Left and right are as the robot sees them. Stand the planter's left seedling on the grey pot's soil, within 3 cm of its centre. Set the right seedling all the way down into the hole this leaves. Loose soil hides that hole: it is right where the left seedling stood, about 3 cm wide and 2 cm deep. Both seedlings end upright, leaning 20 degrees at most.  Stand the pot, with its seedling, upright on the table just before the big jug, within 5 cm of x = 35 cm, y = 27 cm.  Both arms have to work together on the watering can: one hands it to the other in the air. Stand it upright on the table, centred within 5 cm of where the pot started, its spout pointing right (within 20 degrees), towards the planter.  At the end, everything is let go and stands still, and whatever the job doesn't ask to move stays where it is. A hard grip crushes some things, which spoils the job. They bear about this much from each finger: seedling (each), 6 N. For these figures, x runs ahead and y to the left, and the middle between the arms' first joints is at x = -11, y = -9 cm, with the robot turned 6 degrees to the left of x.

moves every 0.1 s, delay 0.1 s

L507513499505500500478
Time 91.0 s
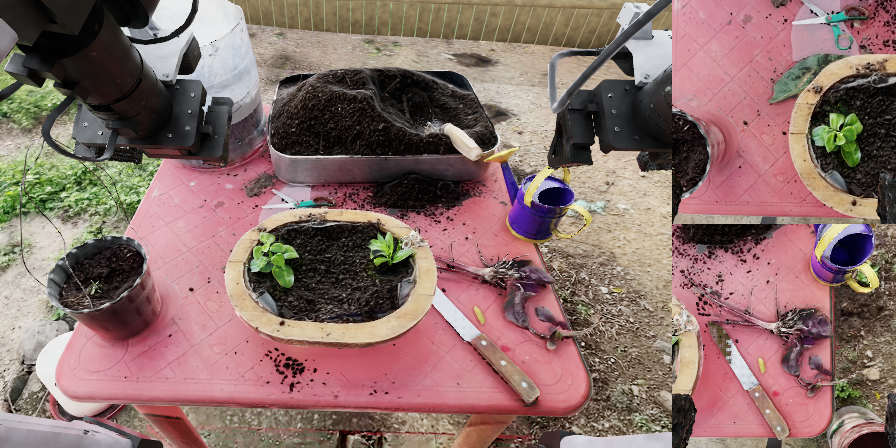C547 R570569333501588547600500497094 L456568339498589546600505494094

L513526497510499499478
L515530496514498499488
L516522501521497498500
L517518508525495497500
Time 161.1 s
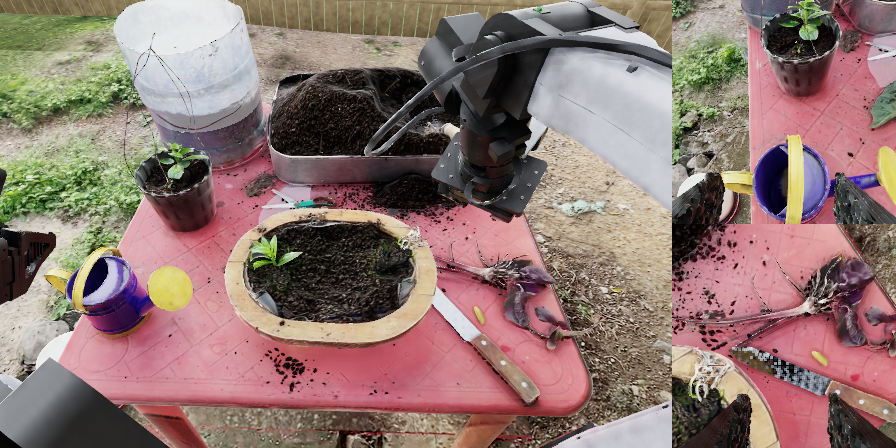C547 R546591338527590534581498441040 L412585326505555584598515485054

R499502500
hold
R499502499
R500502499
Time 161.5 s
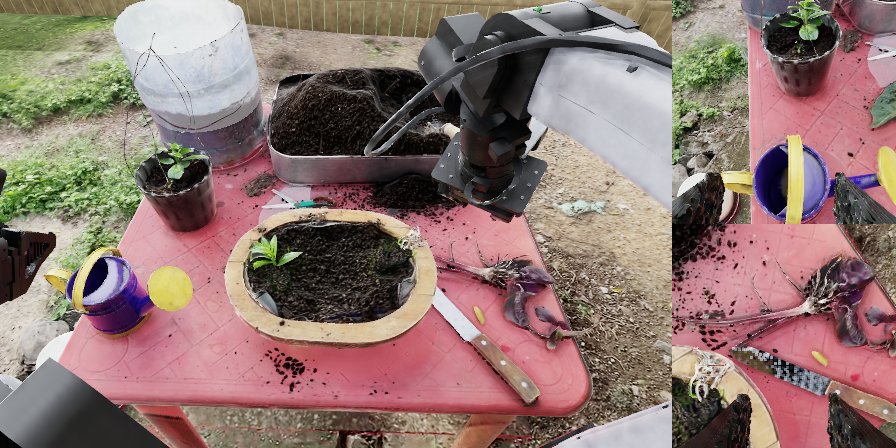C547 R546591338527590534581498441040 L412585326505555584598515485054

hold
hold
hold
hold
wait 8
done
